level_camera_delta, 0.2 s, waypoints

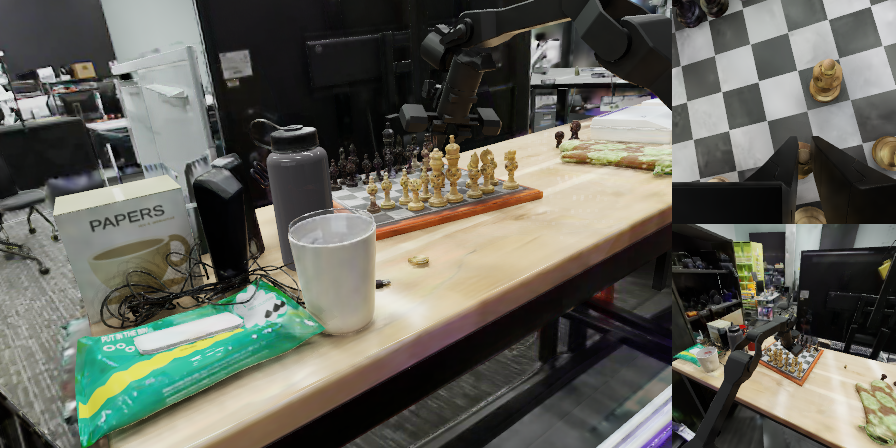R 189 193 879, -21 89 40, 98 17 14, 6. Camera 295, -4 35 94, 99 11 0

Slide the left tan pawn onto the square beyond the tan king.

R507503495495504501495
